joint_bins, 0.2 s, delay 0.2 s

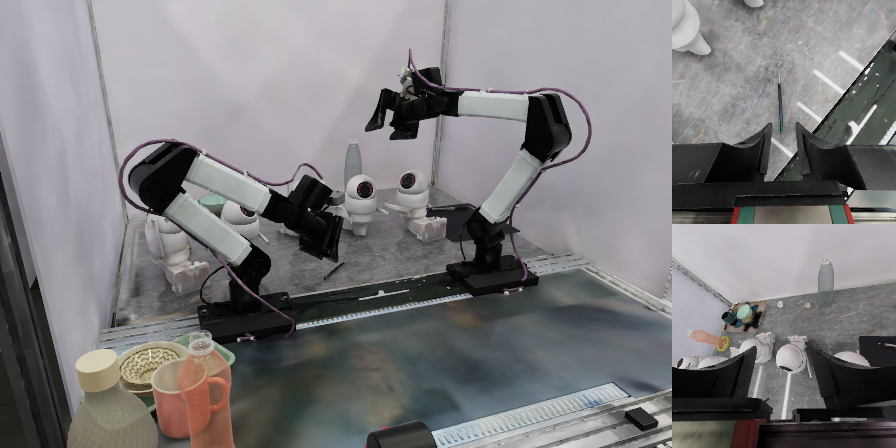R joints 25 62 60 -15 7 25, 334 -152 317, 91 30 -28, 19 -91 -36, 86. L joints -76 48 15 -5 -21 -16, 109 81 67, 52 -62 -58, -76 -65 0, 36. Camera -951 423 584, 88 -30 -37, -32 -95 0

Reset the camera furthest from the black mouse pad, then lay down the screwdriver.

128 128 128 128 128 128 255 129 144 123 143 127 128 106
